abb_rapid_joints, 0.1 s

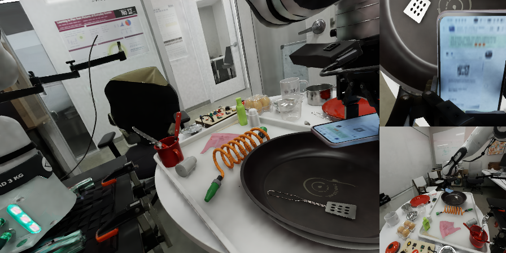R joints -24 45 -1 -90 1 135 5, 633 -302 117, 0 0 -100, 51 86 0, 79. Camera 237 -474 333, 31 89 -34, 87 -41 -28
MoveAbsJ [-24.4,44.7,-1.4,-90.0,1.2,135.4,4.8], vmax, fine, tool0;
g_MoveTo 79.0;

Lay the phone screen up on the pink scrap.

MoveAbsJ [-24.3,44.4,-1.5,-90.2,1.2,135.2,5.0], vmax, fine, tool0;
g_MoveTo 38.4;
